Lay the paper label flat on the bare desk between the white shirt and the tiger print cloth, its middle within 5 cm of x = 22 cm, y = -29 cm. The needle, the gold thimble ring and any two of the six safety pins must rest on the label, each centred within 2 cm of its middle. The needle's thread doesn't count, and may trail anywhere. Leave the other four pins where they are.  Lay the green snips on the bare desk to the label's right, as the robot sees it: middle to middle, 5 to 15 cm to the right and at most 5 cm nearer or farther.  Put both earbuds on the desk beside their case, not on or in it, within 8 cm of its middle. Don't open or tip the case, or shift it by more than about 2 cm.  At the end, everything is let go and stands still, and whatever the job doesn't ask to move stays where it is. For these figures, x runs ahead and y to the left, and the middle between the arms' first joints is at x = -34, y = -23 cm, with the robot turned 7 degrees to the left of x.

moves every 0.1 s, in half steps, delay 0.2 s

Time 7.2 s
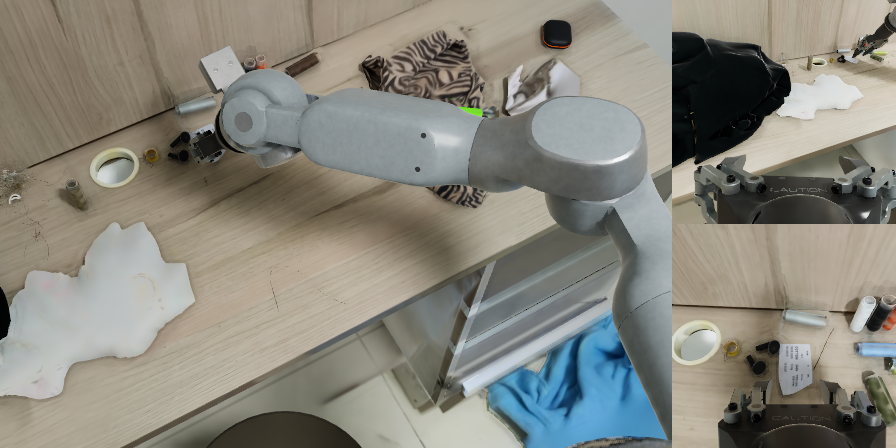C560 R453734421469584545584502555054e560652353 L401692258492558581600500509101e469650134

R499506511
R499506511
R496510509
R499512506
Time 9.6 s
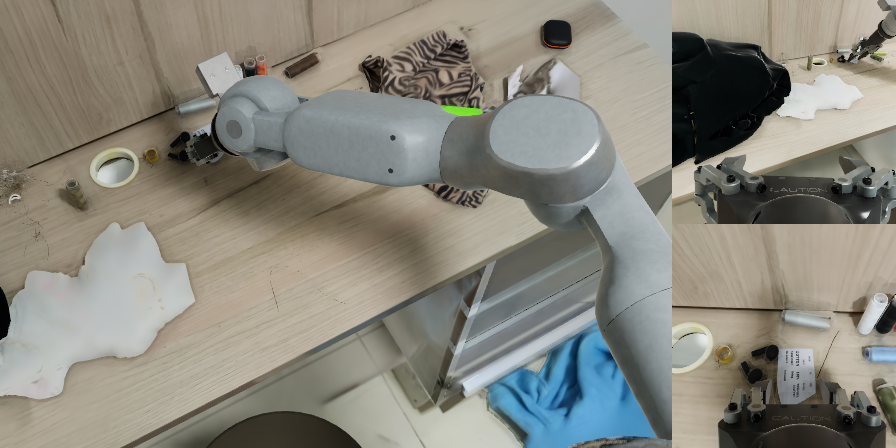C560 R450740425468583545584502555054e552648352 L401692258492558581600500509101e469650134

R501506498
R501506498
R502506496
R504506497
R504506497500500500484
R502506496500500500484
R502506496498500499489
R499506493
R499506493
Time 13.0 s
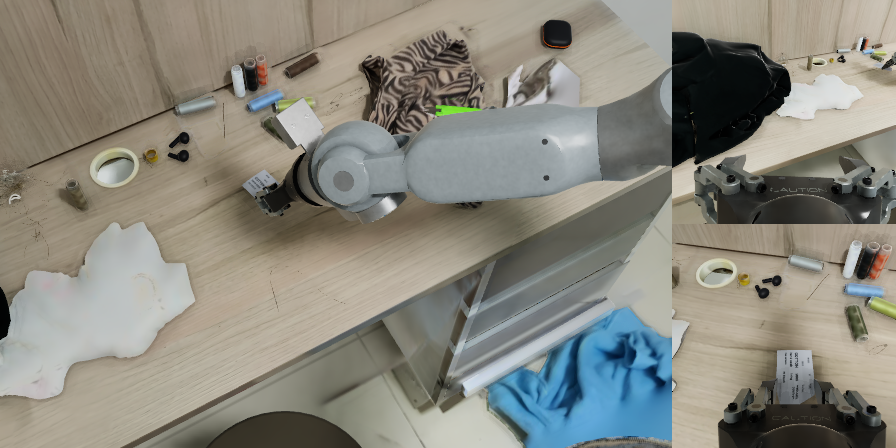C560 R476733397463584541575501566042e588637355 L401692258492558581600500509101e469650134

R542494452502494501500
R541496449500492500500
R524494470
R520500474499496502500
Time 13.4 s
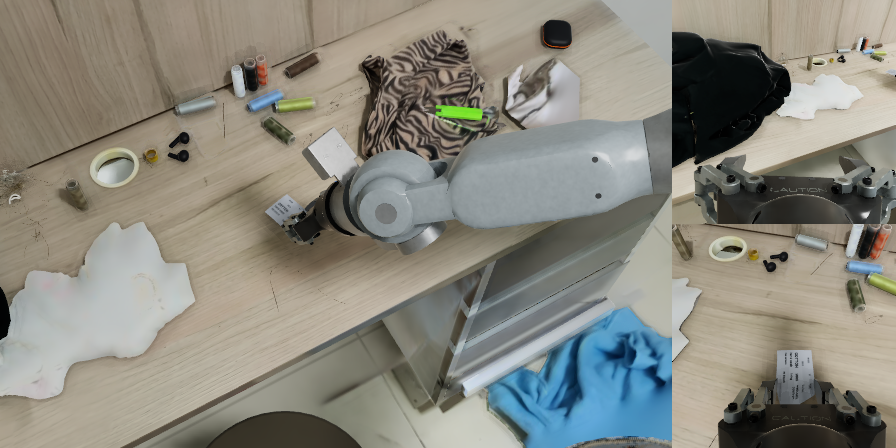C560 R484733387462584539571500570042e598636353 L401692258492558581600500509101e469650134

R521504472502496501500
R525506472502496501500
R513504482
R509508491
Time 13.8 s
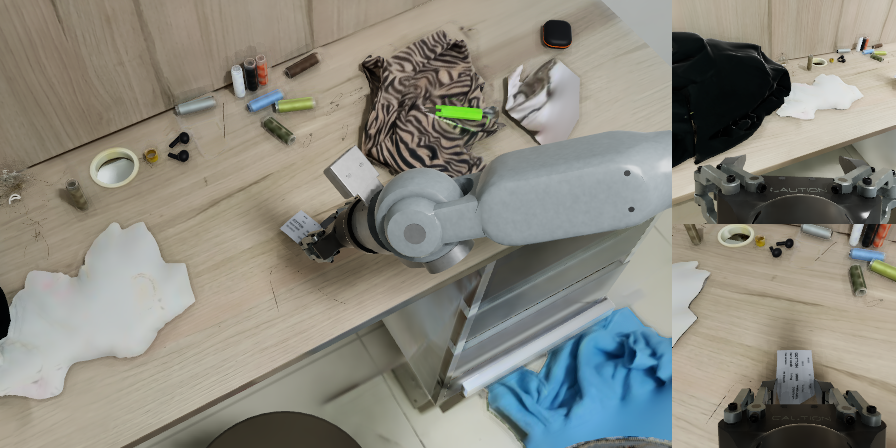C560 R489734381461584538569500572041e604636351 L401692258492558581600500509101e469650134

R506512492
R507514490
R505512494
R504510496
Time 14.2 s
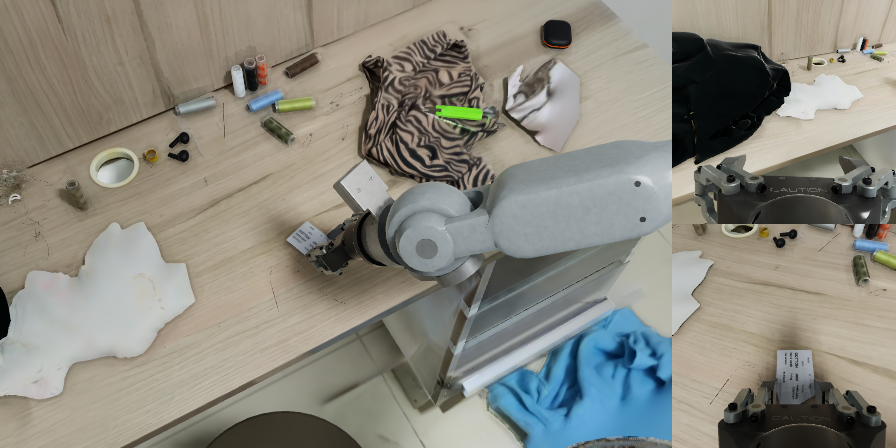C560 R491736379460584538568500573041e606637351 L401692258492558581600500509101e469650134

R504510496
R505510494e508516497
R504506496e508514497
hold
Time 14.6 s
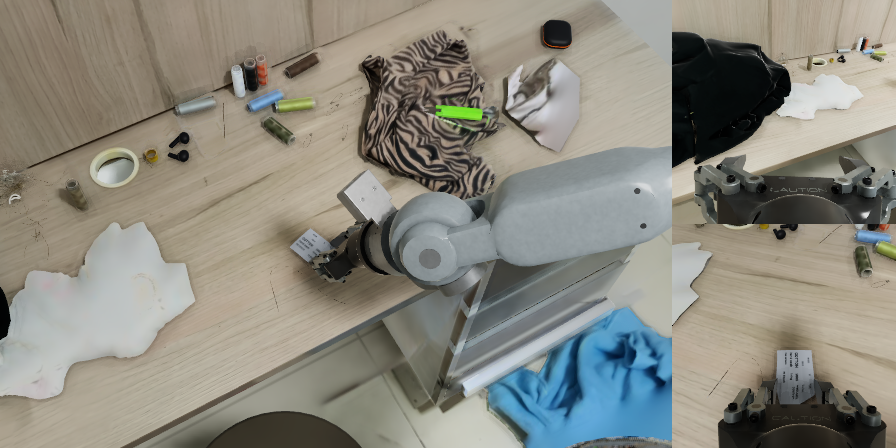C560 R492739378460584538568500573041e606638350 L401692258492558581600500509101e469650134

hold
R499496502
R499496502
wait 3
R499498502500500500514
R499500502500500500512
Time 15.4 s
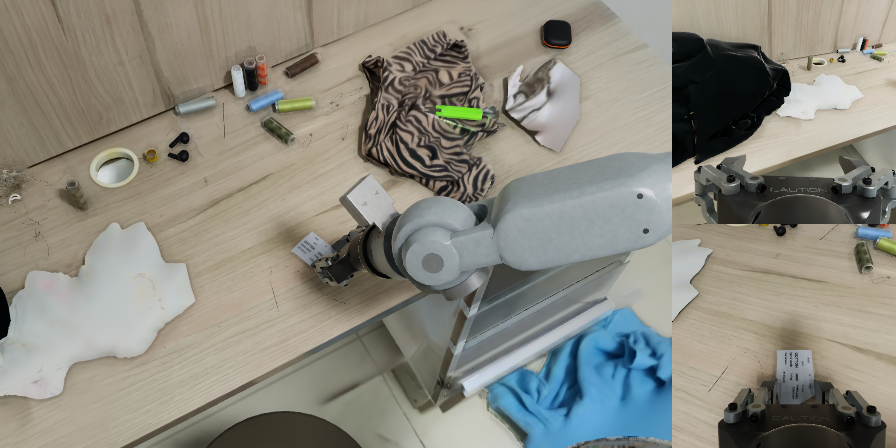C560 R493739377460584538568500573041e607640350 L401692258492558581600500509101e469650134

R500500500500500500509
hold
hold
hold
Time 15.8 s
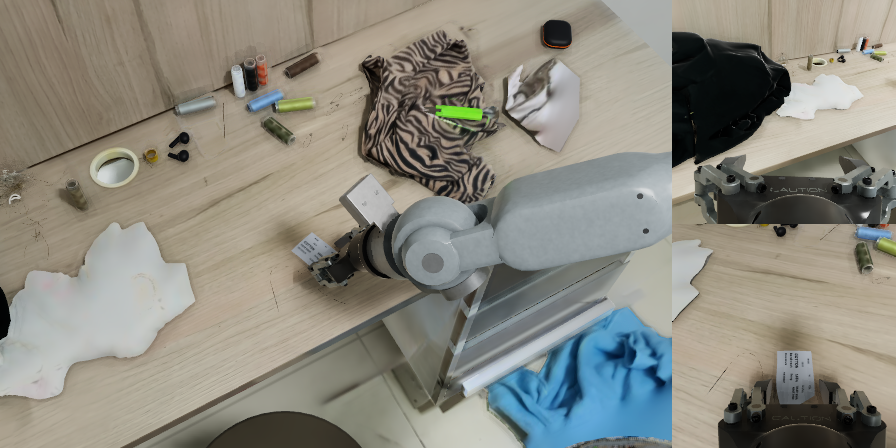C560 R493739377460583538568500573053e607640350 L401692258492558581600500509101e469650134

hold
R500492500501490498500
R498482499501480498500
R499482502501472498500
R499486502502466496500
R496490500504466497500
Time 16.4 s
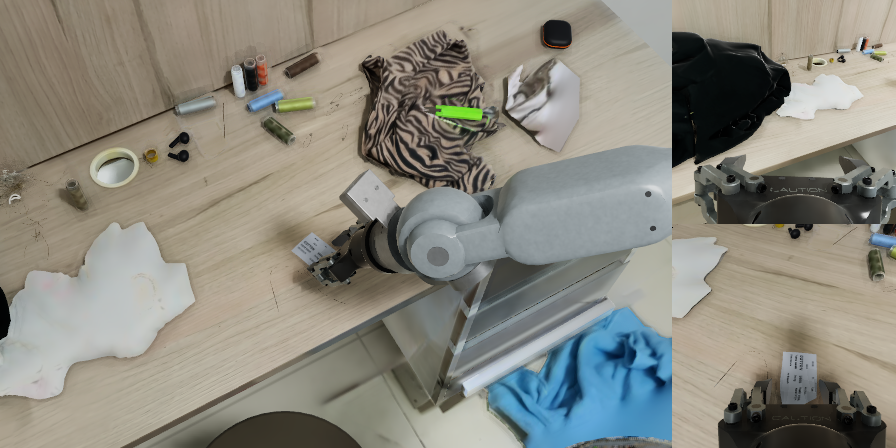C560 R492737376457584533560499580053e609638350 L401692258492558581600500509101e469650134

R490490497504466497500
R491494491503464495500
R487494494502464496500e479464505
R489498495502464496500e474460507
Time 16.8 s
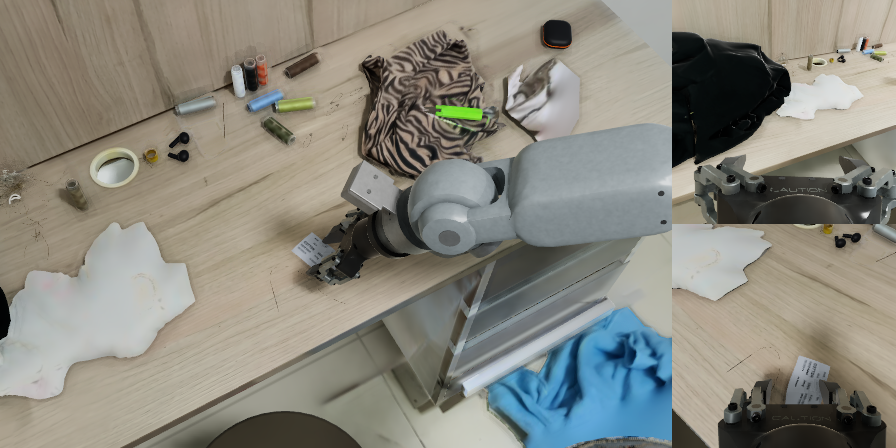C560 R491735374451584522536497593053e610634349 L401692258492558581600500509101e469650134

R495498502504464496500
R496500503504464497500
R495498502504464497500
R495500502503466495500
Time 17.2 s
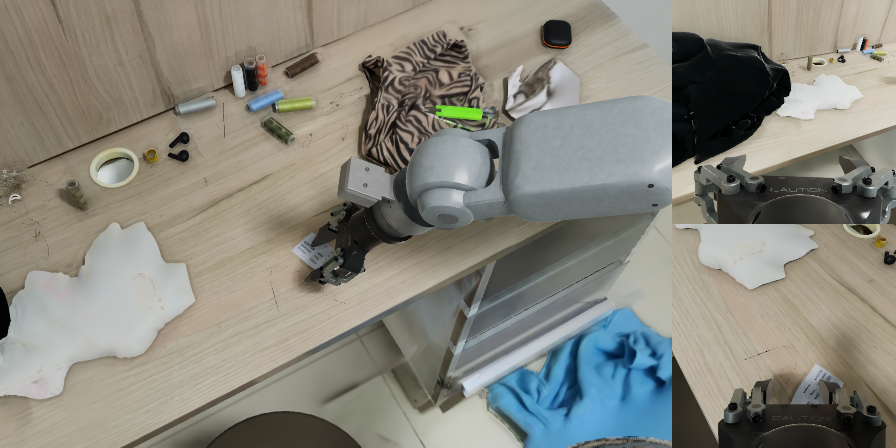C560 R489735371448585509509495599053e606628350 L401692258492558581600500509101e469650134

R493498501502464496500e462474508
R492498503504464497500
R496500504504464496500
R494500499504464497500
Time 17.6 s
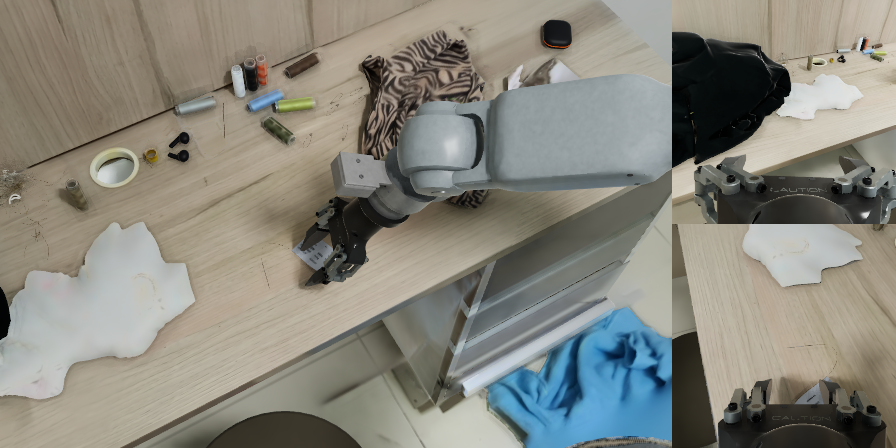C560 R488735369450586496481494598053e600624351 L401692258492558581600500509101e469650134

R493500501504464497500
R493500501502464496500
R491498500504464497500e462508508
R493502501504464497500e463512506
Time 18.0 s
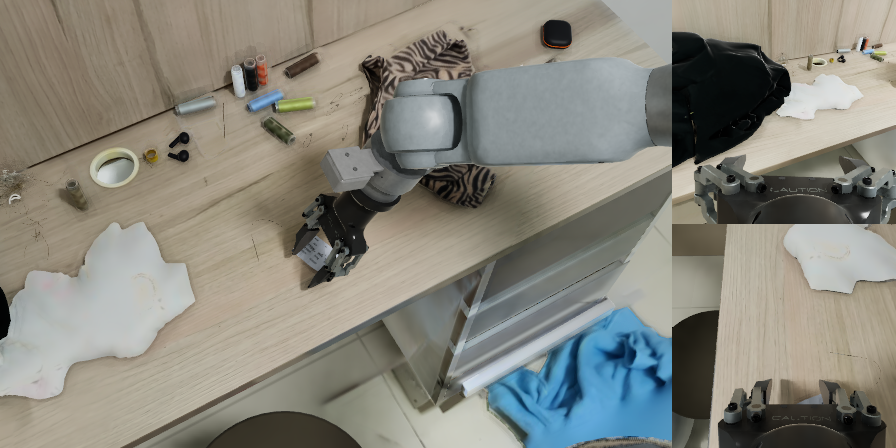C560 R487735368454587484455493589053e592622353 L401692258492558581600500509101e469650134

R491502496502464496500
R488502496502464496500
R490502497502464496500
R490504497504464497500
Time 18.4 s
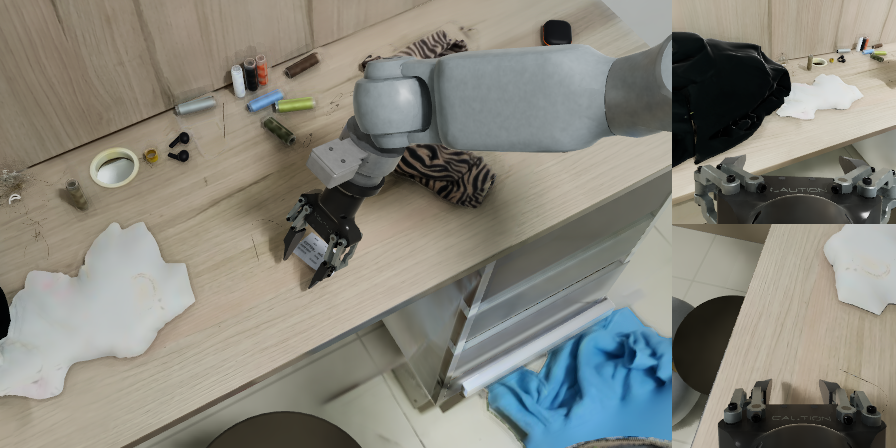C560 R486734366462589474432492573053e584623354 L401692258492558581600500509101e469650134

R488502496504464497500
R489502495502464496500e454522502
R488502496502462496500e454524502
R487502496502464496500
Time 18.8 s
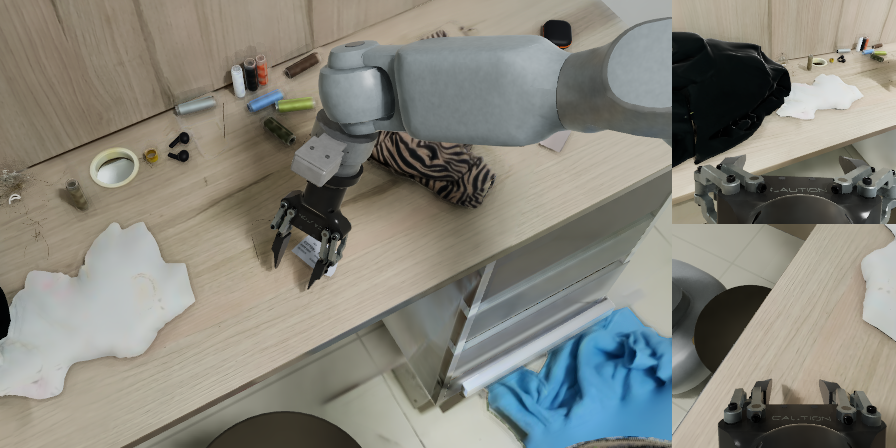C560 R485734365473590466414493551053e573625354 L401692258492558581600500509101e469650134

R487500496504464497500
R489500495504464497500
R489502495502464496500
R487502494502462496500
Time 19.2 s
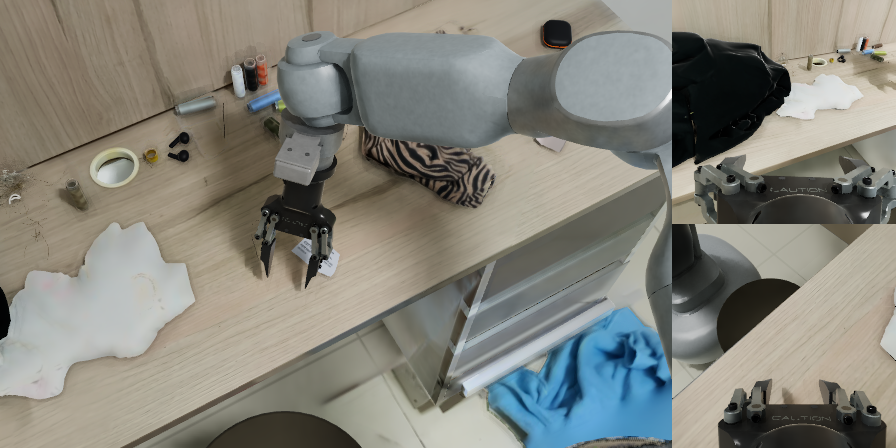C560 R483734363485591462403495525053e563628354 L401692258492558581600500509101e469650134

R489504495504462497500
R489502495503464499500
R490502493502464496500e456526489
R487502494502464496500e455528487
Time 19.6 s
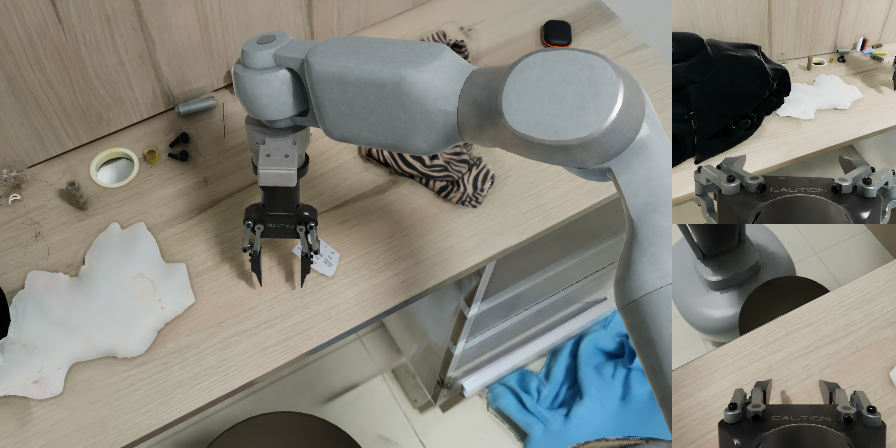C560 R482734362498592461400497497053e553631352 L401692258492558581600500509101e469650134

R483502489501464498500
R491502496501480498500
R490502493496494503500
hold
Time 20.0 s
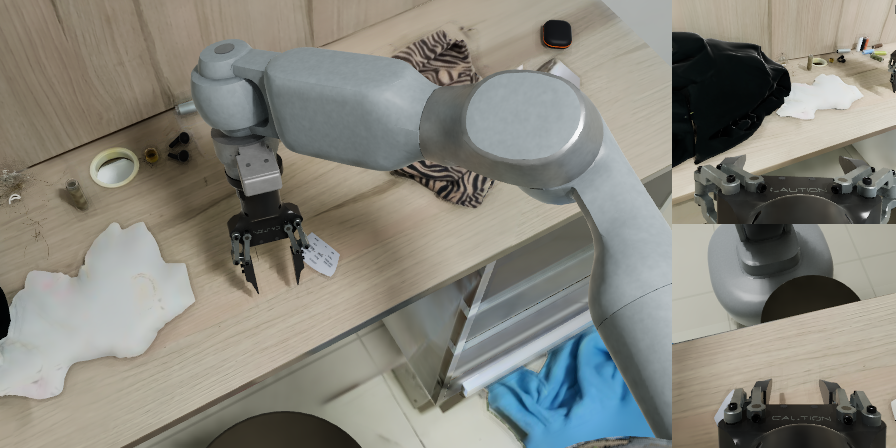C560 R480734361510593464404500473053e546636350 L401692258492558581600500509101e469650134

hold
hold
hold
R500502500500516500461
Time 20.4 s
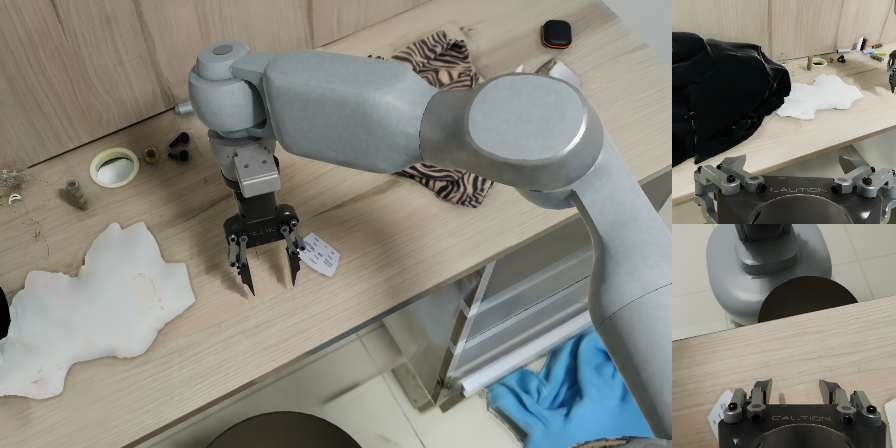C560 R479734361509593464404499472053e547637350 L401692258492558581600500509101e469650134

R498502504499532502461
R499500511499538502472
R497496510499538502491
R495496506499538502500
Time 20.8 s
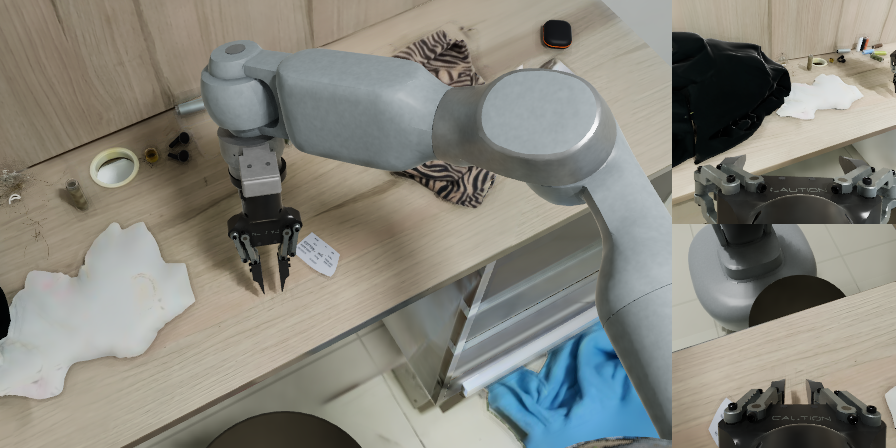C560 R479735361503593463401498487020e550637351 L401692258492558581600500509101e469650134

R496498507502538501500
R497498505502536501500
R497496505499536502500
R496498507499538502500
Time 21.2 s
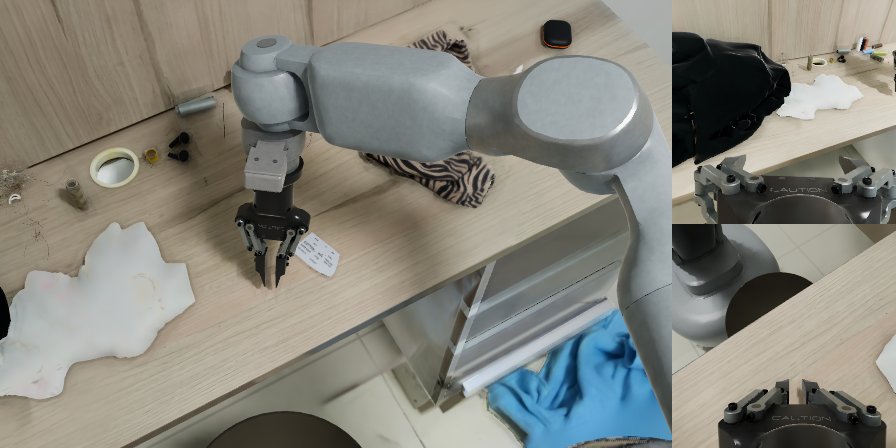C560 R478735363492593464401497515015e558635353 L401692258492558581600500509101e469650134

R496498507499538502500e536480504
R497498505499536502500e536480504
R500498509502536501500
R499498506501538503500
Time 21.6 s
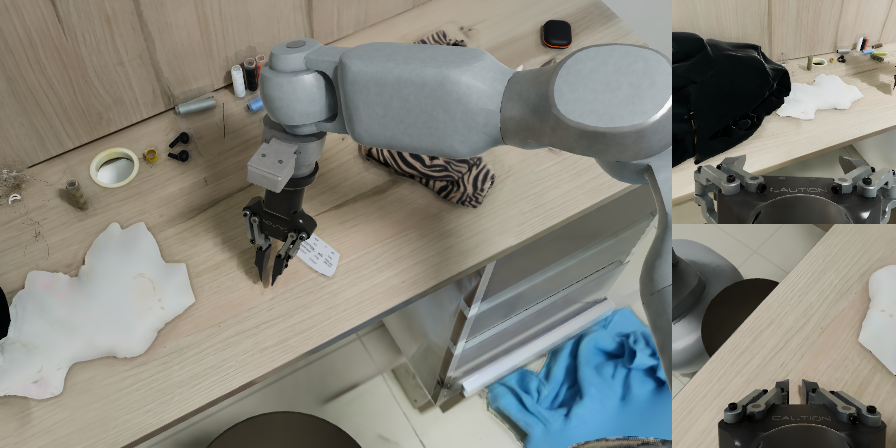C560 R476735364481592467409496542015e565633355 L401692258492558581600500509101e469650134

R496496503499538502500
R496496503499536502500
R494496504501536503500
R497496505499538502500
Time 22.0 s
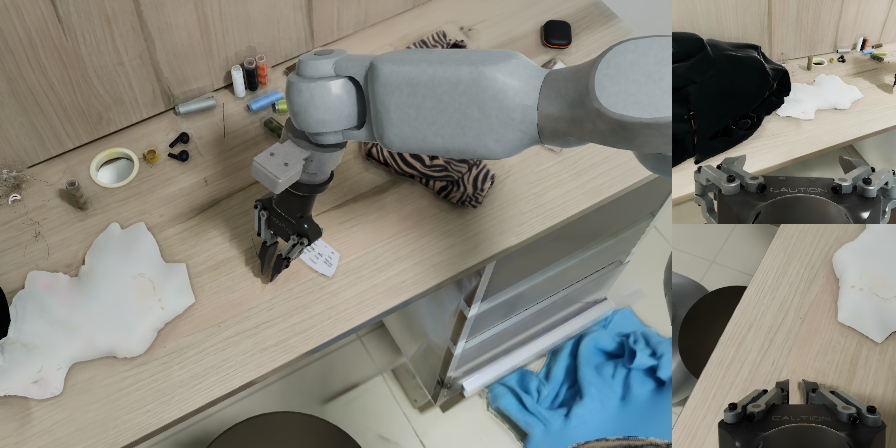C560 R476735366471592474425495566015e574632355 L401692258492558581600500509101e469650134

R496496503499536502500e540518500
R496498504499536502500e540520500
R496500500498536504500
R496500503499538502500
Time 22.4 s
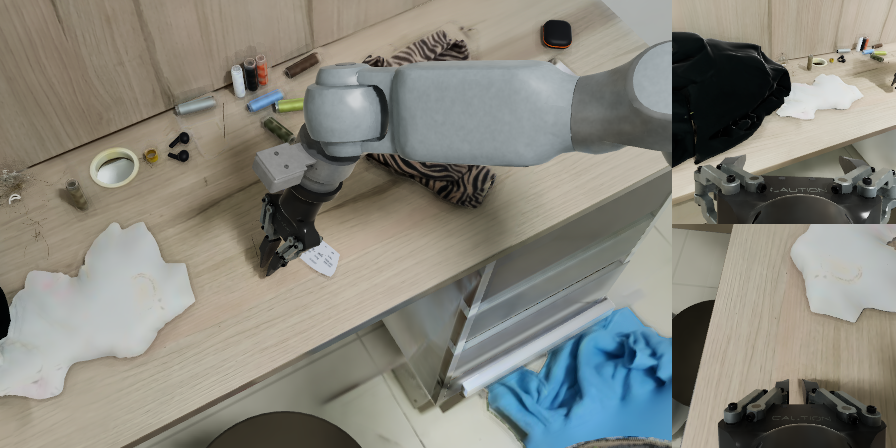C560 R475735368464592483447495584015e581633355 L401692258492558581600500509101e469650134

R497500501499538502500
R496500500499536502500
R497500501499536502500e514500498
R496498503499536502500e503478499
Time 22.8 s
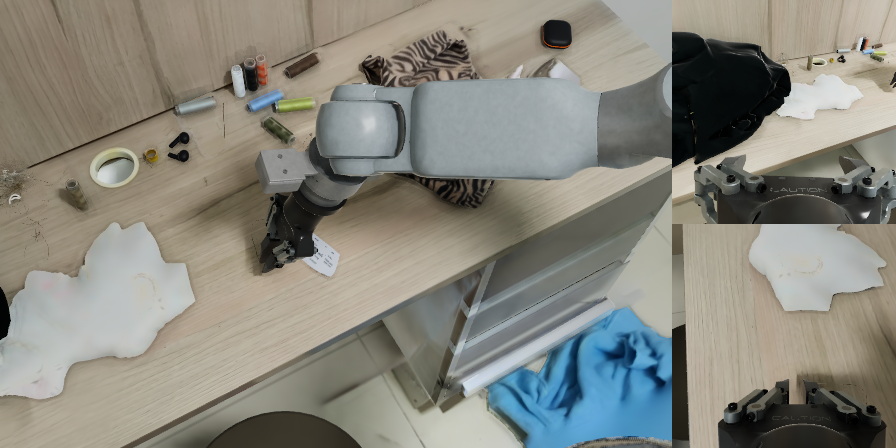C560 R473735369459591494473494596015e587636355 L401692258492558581600500509101e469650134

R501498507500536500500
R501498507502536501500
R500500504502536501500
R499500502500534500500e488486501
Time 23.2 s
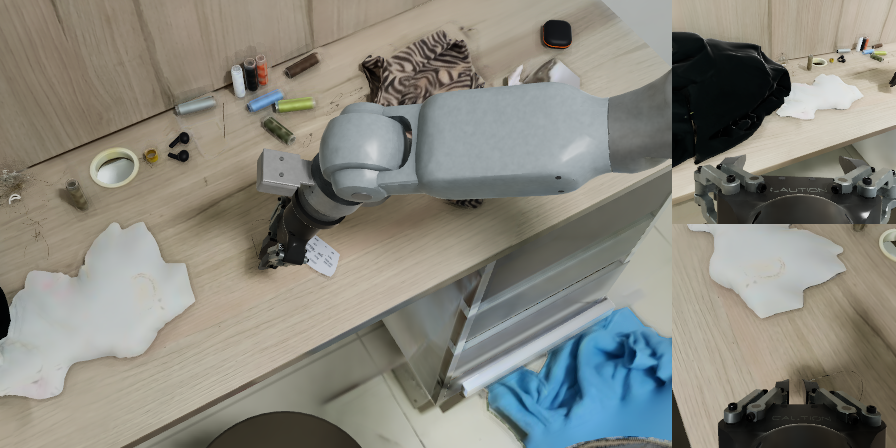C560 R472735371457590505502495600015e589635355 L401692258492558581600500509101e469650134

R496500503500534500500e486488502
R495496506502536501500
R496498504502536501500
R493500501499536502500
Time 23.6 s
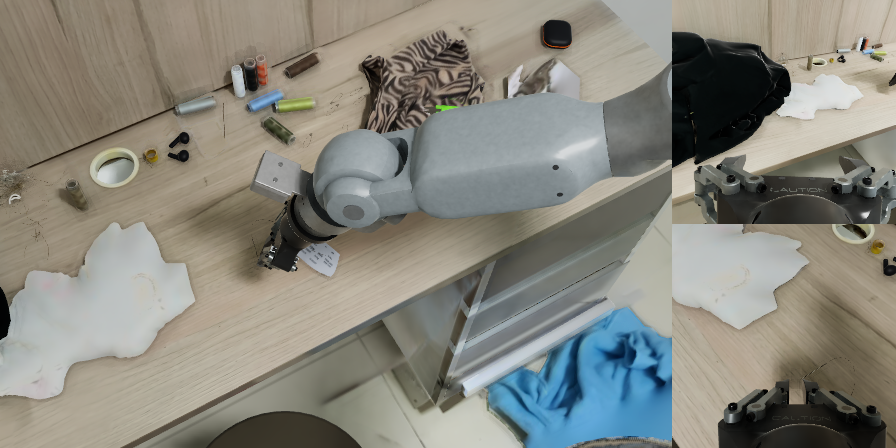C560 R472735373460590517529495595015e587633355 L401692258492558581600500509101e469650134

R494500499499536502500e468482502
R494500504499536502500e464478500
R497496510502534501500
R497498510502536501500
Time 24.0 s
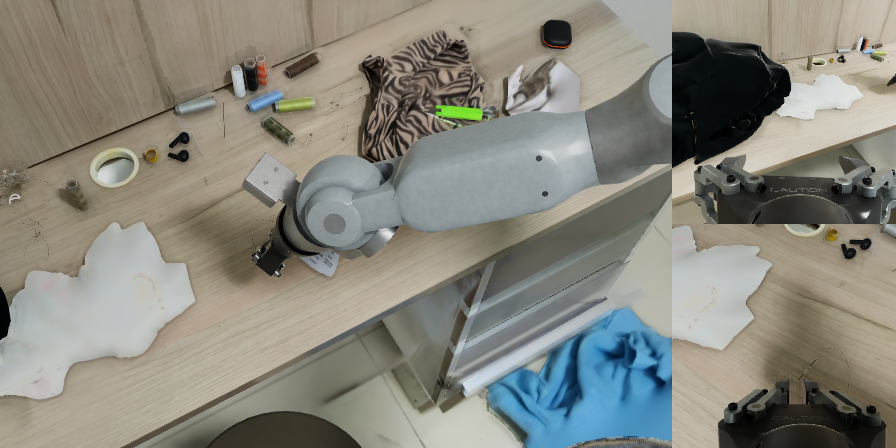C560 R471735374465590527555497583015e583633355 L401692258492558581600500509101e469650134

R494500504499536502500
R492500503499536502500
R496498509500538500500
R495500506499538502500
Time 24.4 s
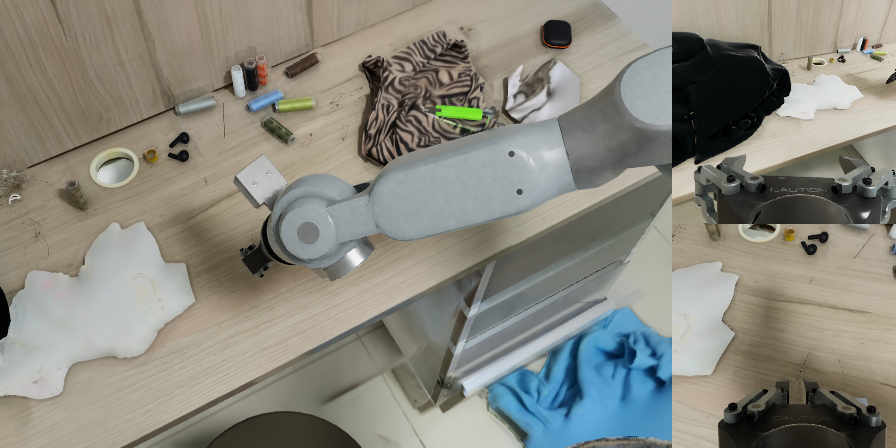C560 R471735376473590535576497565015e577634355 L401692258492558581600500509101e469650134

R494498508501538503500
R497500510499538502500e470538498
R494500508499538502500e470540498
R496502503499522502500
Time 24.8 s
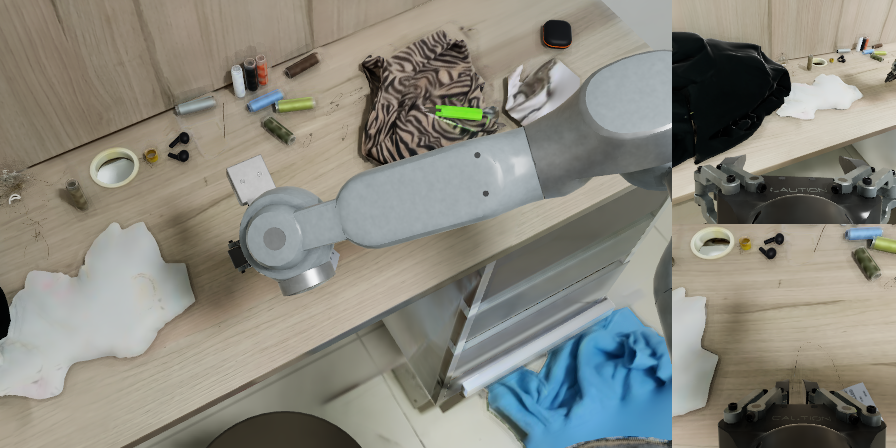C560 R471734378483589542591498541015e570637355 L401692258492558581600500509101e469650134

R496500500
hold
hold
R500506504
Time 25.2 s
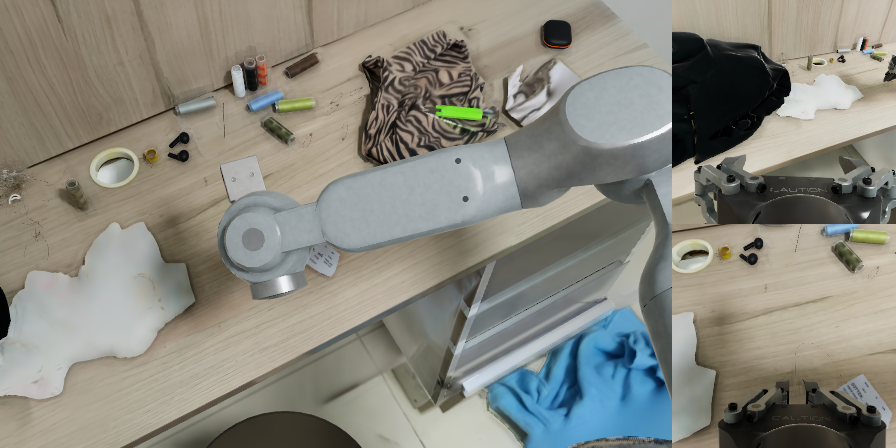C560 R470735378488589543596499530015e567641355 L401692258492558581600500509101e469650134

R500510509
R499510506
R500512504
R498514504
R500512504
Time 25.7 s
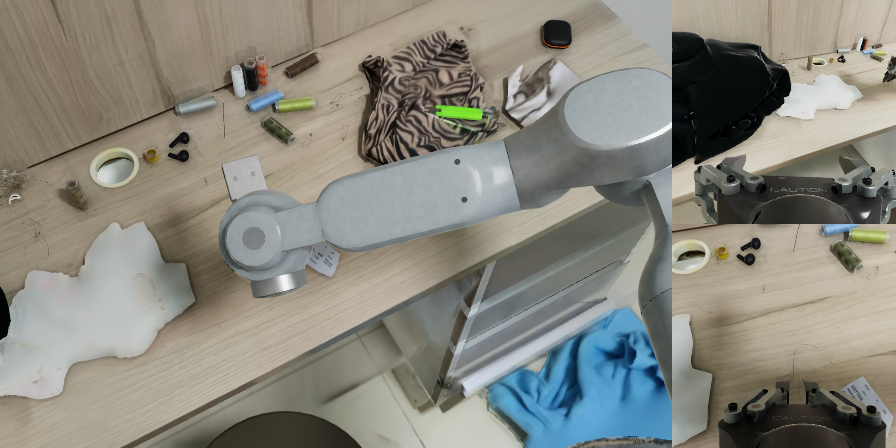C560 R470736380488589543596499529015e567642355 L401692258492558581600500509101e469650134

R498510504
R498510504500502500500
R499512502
R499510502
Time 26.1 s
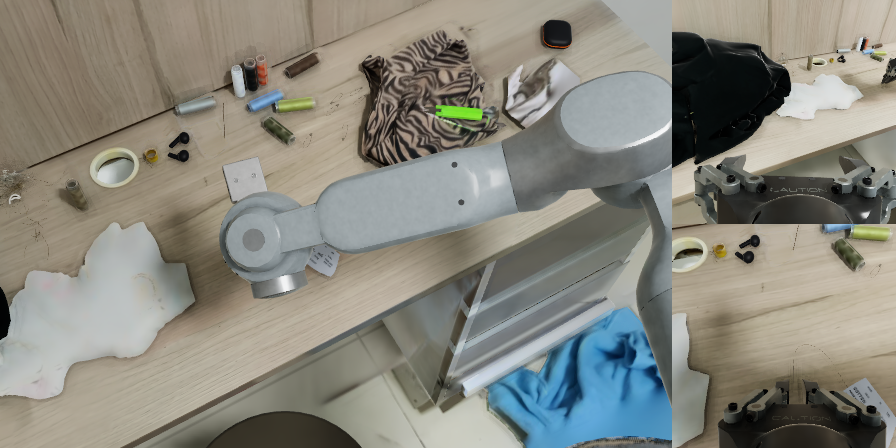C560 R470738380488589543596499529015e566643355 L401692258492558581600500509101e469650134

R500510500
R500510500e498516499
R498510499e498516499
R500500500
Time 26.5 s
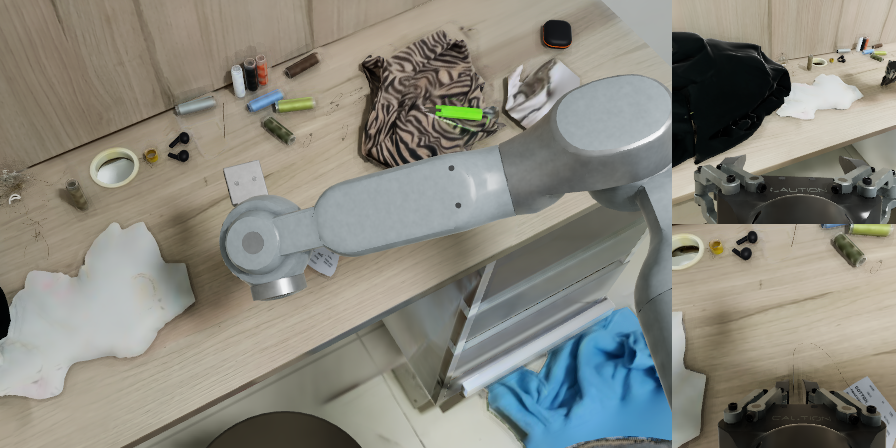C560 R470740381488589544596499528015e566644355 L401692258492558581600500509101e469650134

R500500500
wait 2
R500504500
R500506500
R500506500
R501506498
R501506498
R501506498
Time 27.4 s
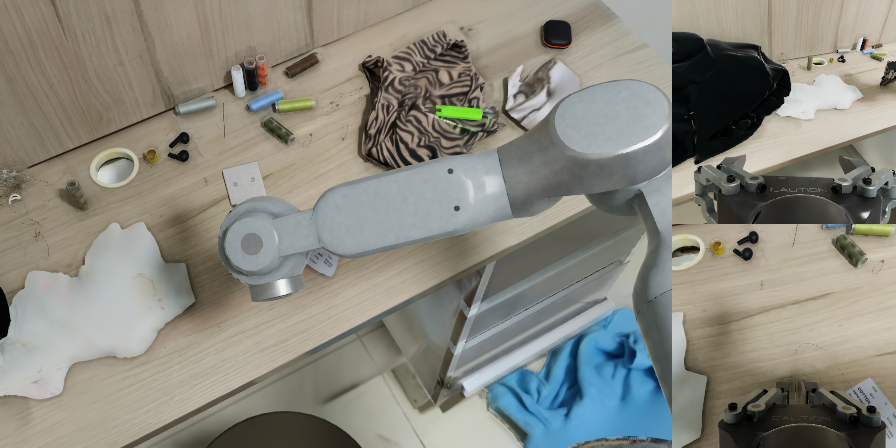C560 R469740381488589544596499528015e566646355 L401692258492558581600500509101e469650134

R501506498
R501506498
R501506498
R501506498
R501506498500500500492
R501506498500500500492
R504506497500500500495
R503504499
R503504499
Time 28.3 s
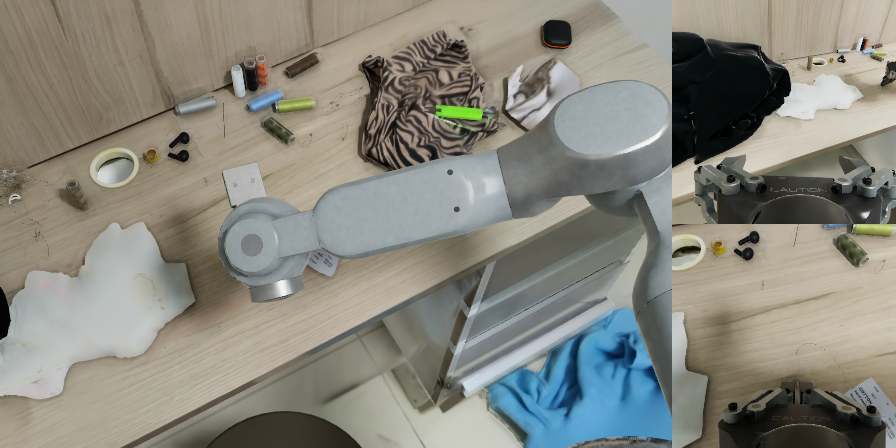C560 R469741381487589544596500528005e566646355 L401692258492558581600500509101e469650134

R503504499
R503502499
R503502499
R503502499
R503502499
R503502499
R503502499
R503502499
R503502499
R503502499
R503502499500500500496
R503502499
hold
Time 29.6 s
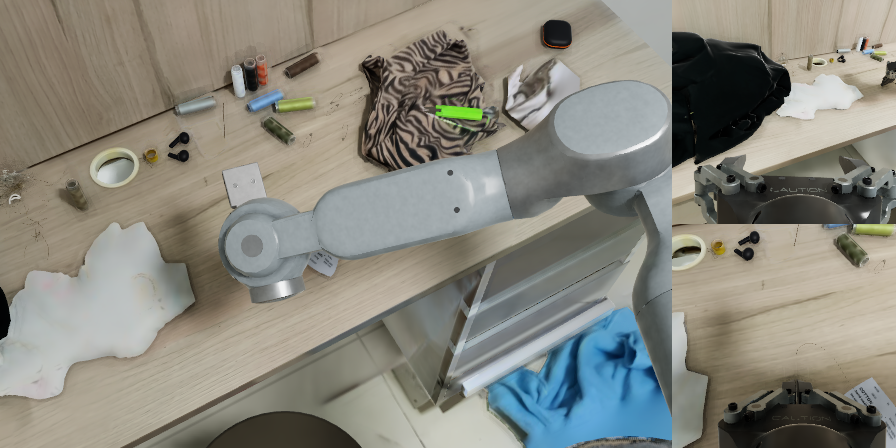C560 R469741381487589544596500528002e566646355 L401692258492558581600500509101e469650134

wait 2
R505486498500496500509
R507468499500492500500
R514454498500480500500
R519448498502470501500
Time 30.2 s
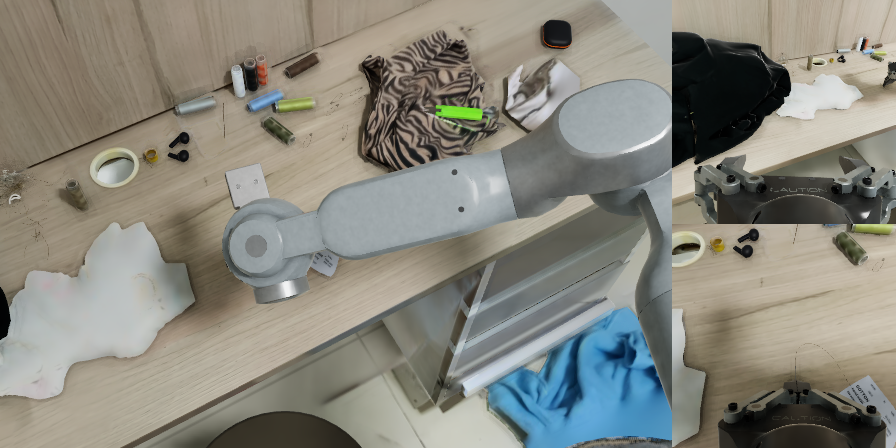C560 R471740380487589543595499530000e568645355 L401692258492558581600500509101e469650134

R528462498501466503500
R528478494501466503500e574490499
R535488493502468501500e576498495
R535492488499466502500
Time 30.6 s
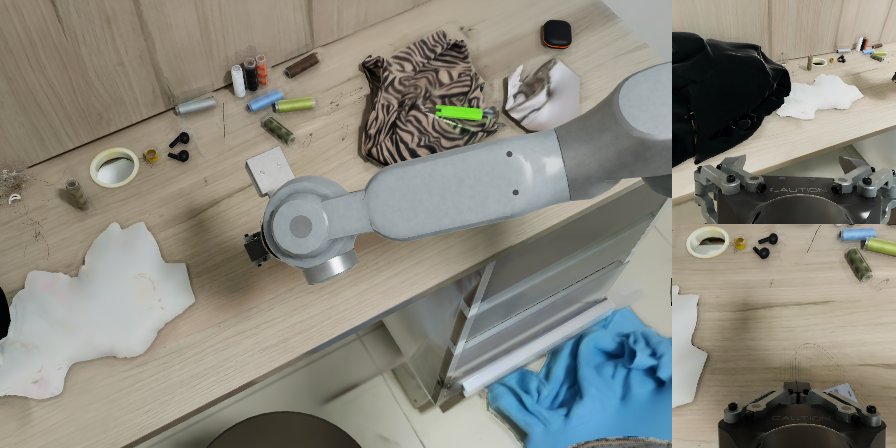C560 R476734379479589539587499550000e580640355 L401692258492558581600500509101e469650134

R536498491499466502500
R531498495502470501500
R517496497502480501500
R507500499501492503500
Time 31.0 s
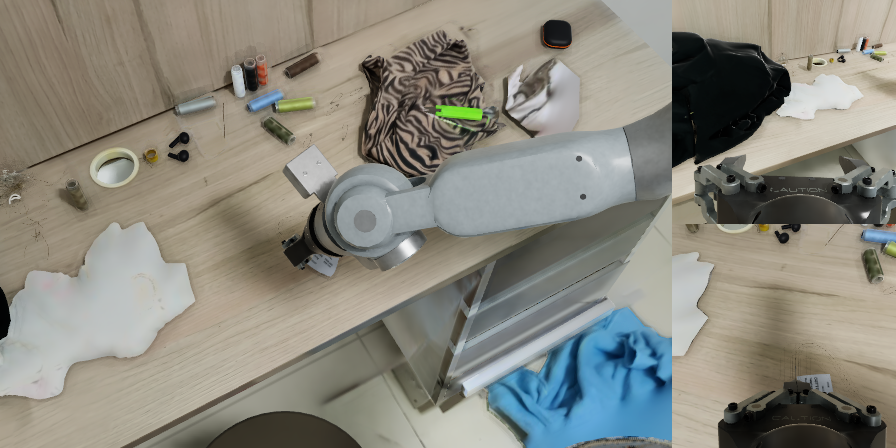C560 R484734377470590533572499569000e594639354 L401692258492558581600500509101e469650134

R504504502
R504510500e497484501
R504508500e495480502
R502502501
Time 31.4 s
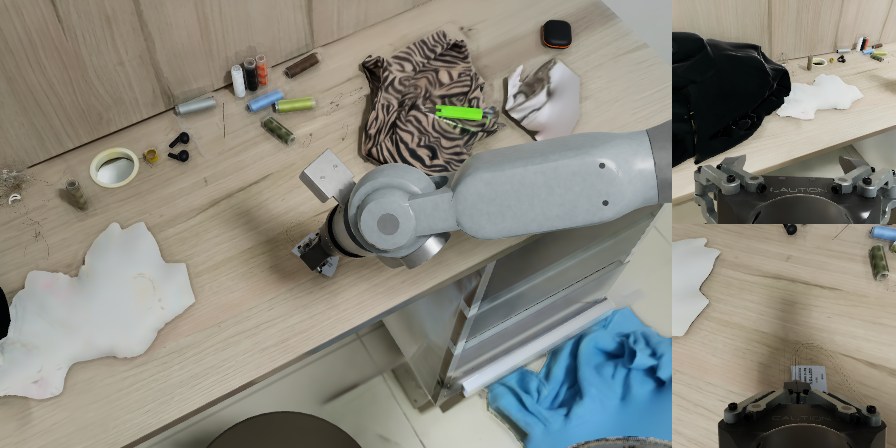C560 R487736377467589531568500573000e599639353 L401692258492558581600500509101e469650134

R499500502
R501502503
R499502502
hold
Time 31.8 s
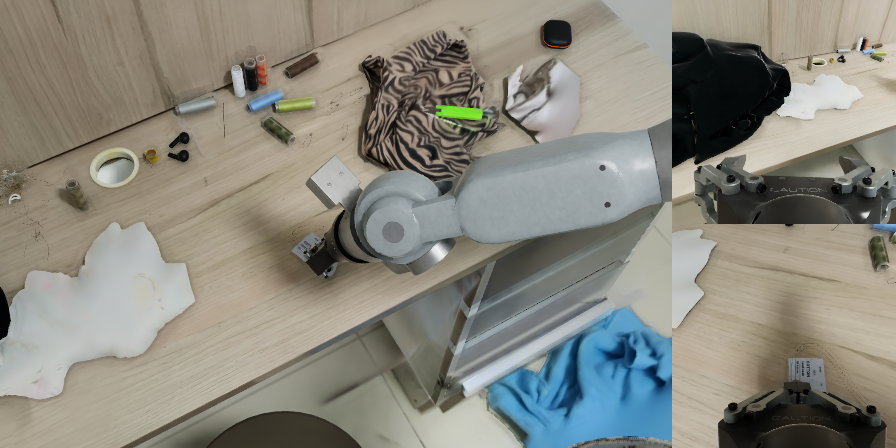C560 R489739376468589531568499573000e599637353 L401692258492558581600500509101e469650134

R495494502e493488501
R495492502e493488501
R492490503
R493494501
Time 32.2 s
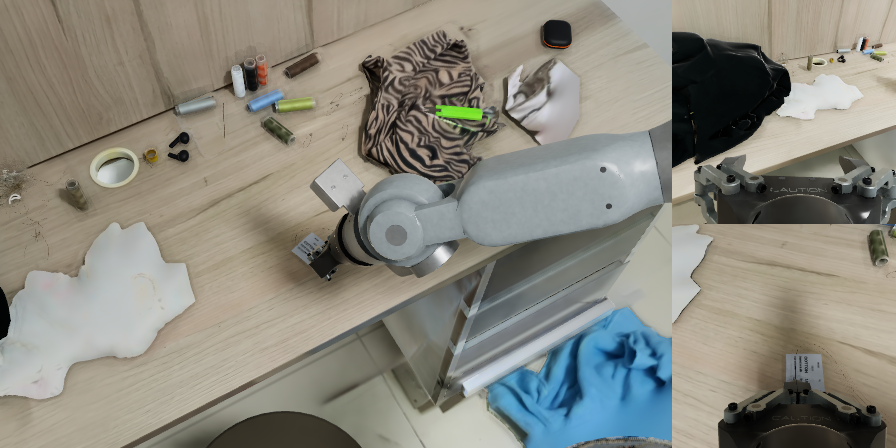C560 R490740376468589531568500573000e599637353 L401692258492558581600500509101e469650134

R496498500
R499498502
hold
hold
